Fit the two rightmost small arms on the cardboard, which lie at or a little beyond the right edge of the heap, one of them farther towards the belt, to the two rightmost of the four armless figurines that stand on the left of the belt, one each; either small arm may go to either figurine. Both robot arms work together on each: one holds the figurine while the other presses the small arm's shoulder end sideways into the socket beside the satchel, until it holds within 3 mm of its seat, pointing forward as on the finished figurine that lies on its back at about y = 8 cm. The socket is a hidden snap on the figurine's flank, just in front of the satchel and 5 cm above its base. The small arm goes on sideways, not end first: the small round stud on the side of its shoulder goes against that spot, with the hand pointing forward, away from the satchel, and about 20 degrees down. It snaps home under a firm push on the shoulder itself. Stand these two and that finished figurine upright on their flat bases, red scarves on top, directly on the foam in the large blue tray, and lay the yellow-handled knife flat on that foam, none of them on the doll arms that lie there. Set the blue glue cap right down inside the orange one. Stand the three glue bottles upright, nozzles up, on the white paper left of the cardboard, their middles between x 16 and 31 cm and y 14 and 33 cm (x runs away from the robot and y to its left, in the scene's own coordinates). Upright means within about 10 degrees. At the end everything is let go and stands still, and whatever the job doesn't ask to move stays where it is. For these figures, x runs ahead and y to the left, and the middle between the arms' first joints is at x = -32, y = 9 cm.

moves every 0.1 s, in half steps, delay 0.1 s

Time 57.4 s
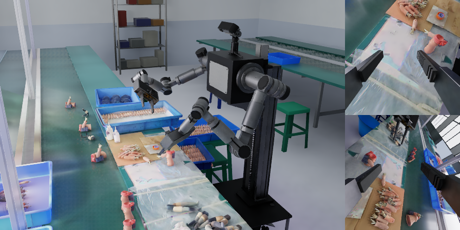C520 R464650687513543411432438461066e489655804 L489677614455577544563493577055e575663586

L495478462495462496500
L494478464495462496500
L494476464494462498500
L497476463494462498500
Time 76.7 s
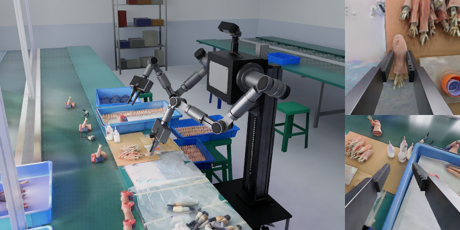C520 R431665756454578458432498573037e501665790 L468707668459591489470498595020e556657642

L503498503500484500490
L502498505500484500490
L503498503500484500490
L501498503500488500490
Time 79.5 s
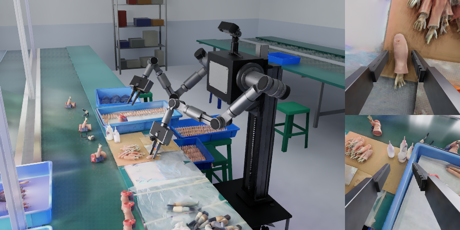C520 R431665756454578458432498573037e501665790 L470712670463591480451499587037e555654647

L515454499499498502500
L519434494497494503500
L506434466494484506513
L489440441490478509513
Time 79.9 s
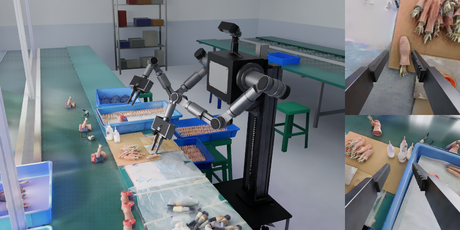C520 R431665756454578458432498573037e501665790 L472702668462590477448500585040e555654647

L485442431490476511516
L485444431490476511511
L489460449491482507508
L492476469494490504500e484488486
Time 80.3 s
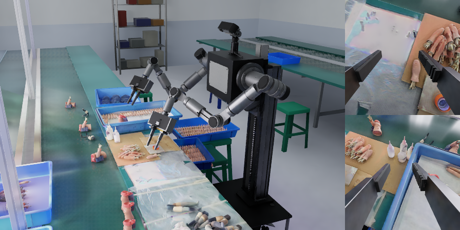C520 R431665756454578458432498573037e501665790 L469690655460585464435501576061e553651645

L496490488e490494488
L499496496
hold
hold
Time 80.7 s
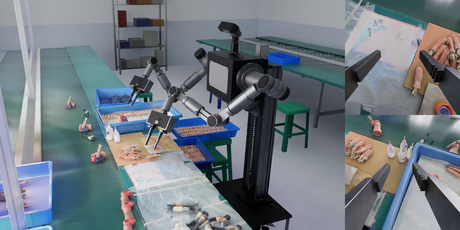C520 R431665756454578458432498573037e501665790 L469688652461583461432502573063e551650643

hold
L486510467497496501500e497502486
L453530383492484505500e489504449
L425542277486472510500e481500406
L420532197483464513500e478492377
L439508169484462515500e483482371
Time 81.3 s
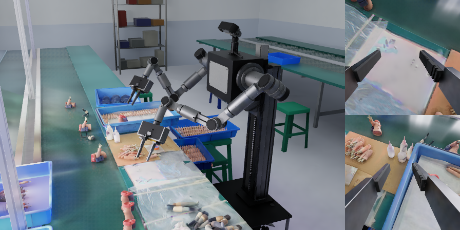C520 R431665756454578458432498573037e501665790 L458695620463579451422503563063e548650631

L466488207488468517500e492478387
L488482309491480512500e499484427
L500490423496492505500e500494470
L498496487
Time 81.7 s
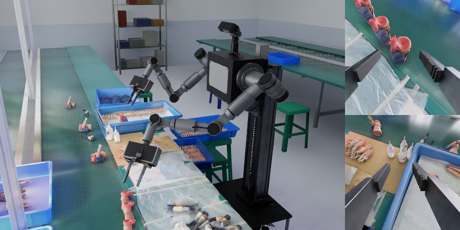C520 R431665756454578458432498573037e501665789 L452694569468571437411500546063e546646611

hold
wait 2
R503504492501500498500e499500496
R506512470500502494500e502500488
R512524443500504489500e506502477
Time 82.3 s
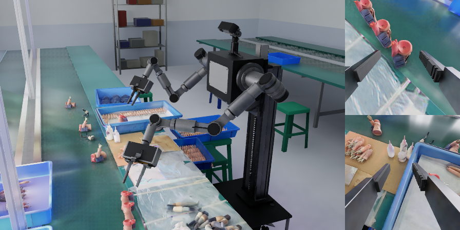C520 R432666755455579459432499573037e501665789 L451694569467570437411500546063e546646610

R520536416499504485500e510504465
R531546392502504484500e516504457
R540552376504506484500e518504449
R551554365504506484500e522502444
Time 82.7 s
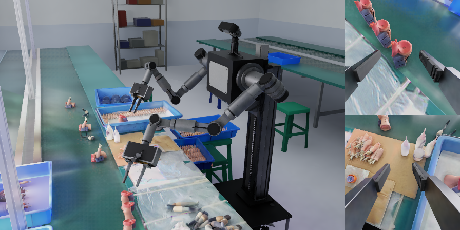C520 R437675736463584461436507576037e504665781 L451694569467570437411500546063e546646610

R560556362505508485500e523500442
R571558362508508490500e527500442
R578554367510508495500e529498443
R581550376509510499500e529496444
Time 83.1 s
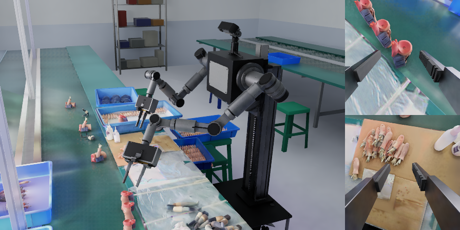C520 R451687708469589467442509581037e509666770 L451694569467570437411500546063e546646610

R579544386507510505500e531496450
R577540398506508506500e530494453
R570532413503506510500e526492458
R560524428502504511500e525494466
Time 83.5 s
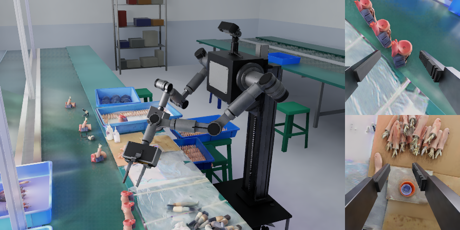C520 R467696685464590474449504586037e515664759 L451694569467570437411500546063e546646610

R548518443501504509500e521494471
R536510458499502508500e514494479
R519504477e508498490
R507502492e504498495
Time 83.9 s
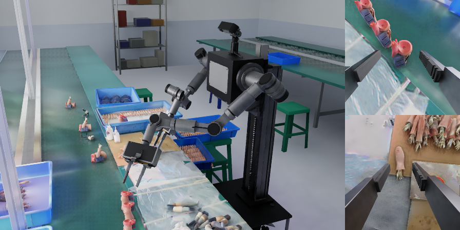C520 R476700674458587476450500587037e519663754 L451694569467570437411500546063e546646610

hold
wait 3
L499504497
L497506497
L495510492
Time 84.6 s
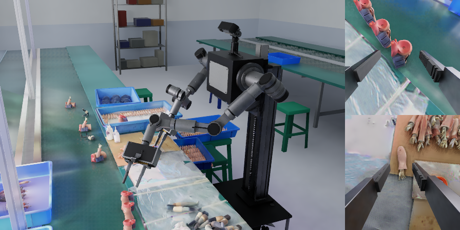C520 R477700673457587475450500587037e519663753 L451695568467570437411500546063e546646610

L491514488502502501500
L490518486
L491520484
L492520482
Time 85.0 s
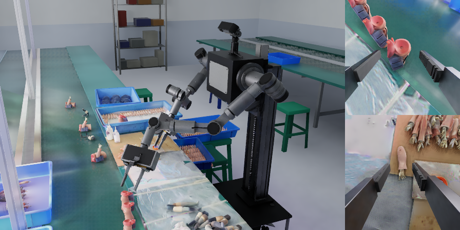C520 R477700673457587475450500587037e519663753 L449698567466571438412499548063e546645610

L491520484
L489518483
L489518483
L492514487
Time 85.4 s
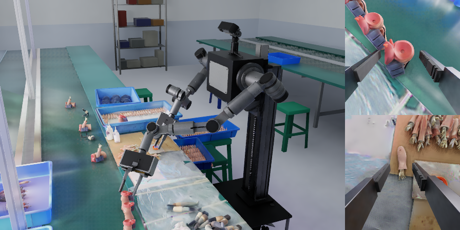C520 R477700673457587475450500587037e519663753 L448703563466571438412500547063e544642609

L496506492
L497502497
L498502499500502500460
L498500499500502500460
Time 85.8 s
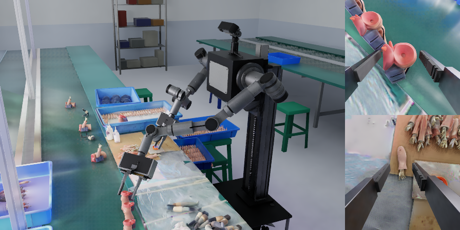C520 R477700673457587475450500587037e519663753 L447704561466571438412499547058e543640609

L500500500500500500460
L500500500500500500460
L500500500500500500460
L500500500500500500460
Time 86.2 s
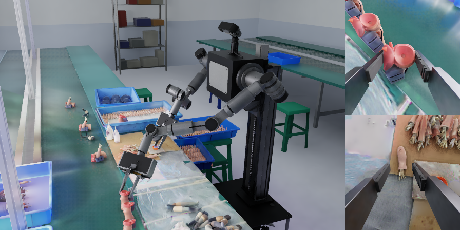C520 R477700673457587475450500587037e519663753 L446703562465571438412499548045e543640609

L500482500
L500466500
L504442525500510500490
L510422548500520500490
